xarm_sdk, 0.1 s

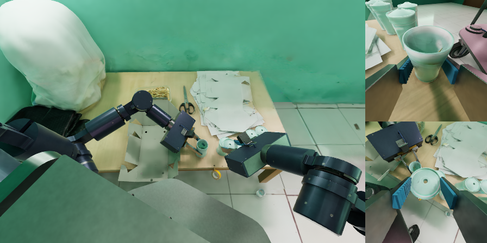R 460 17 172, 33 54 -77, 86 -52 0, 46. L 471 118 40, 3 -86 -51, -100 -4 0, 42. Base. Head 28 55. Camera 145 37 700, 51 26 -82, 46 -89 0
right.set_servo_cartesian([459.6, 16.6, 172.3, -179.8, -39.3, 58.7])
right.set_gripper_position(429)
left.set_servo_cartesian([471.5, 118.0, 40.1, 179.8, -59.0, -87.8])
left.set_gripper_position(384)
base.move(0.0, 0.0, 0.0)
head.move(28.0, 54.9)

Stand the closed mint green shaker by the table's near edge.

right.set_servo_cartesian([463.7, 31.3, 159.9, -179.2, -39.1, 58.0])
right.set_gripper_position(28)
left.set_servo_cartesian([471.5, 118.0, 40.1, 179.9, -59.0, -88.0])
left.set_gripper_position(0)
head.move(27.9, 54.9)
